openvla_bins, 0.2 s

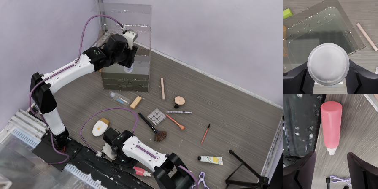R -32 312 1160, 0 54 84, 29 -80 52, 51. L -60 -170 1236, 43 -30 85, 85 46 -26, 42. Camera 1215, 0 -54 -84

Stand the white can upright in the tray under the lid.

128 128 128 128 128 128 148 134 120 139 128 128 128 62
